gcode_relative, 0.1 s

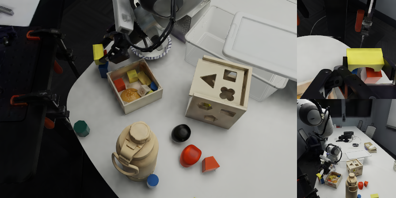R 321 78 93, -79 -6 -61, -9 100 2, 60. Camera 432 -387 663, 4 45 -89, 100 -7 1

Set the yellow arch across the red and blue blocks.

G91 G1 X0.4 Y-0.1 Z-0.2 A0.0 B0.0 C0.0 S20.8
